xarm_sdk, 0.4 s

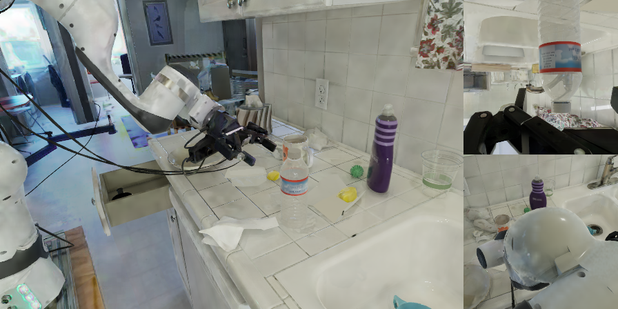R 554 -180 166, 28 -88 -38, 95 30 1, 87. Camera 165 -685 460, 46 79 -41, 84 -54 -8
arm.set_servo_cartesian([554.4, -180.4, 165.6, 178.9, 67.9, 106.3])
arm.set_gripper_position(849)

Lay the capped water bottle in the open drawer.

arm.set_servo_cartesian([557.3, -180.8, 163.4, 180.4, 67.7, 107.6])
arm.set_gripper_position(848)
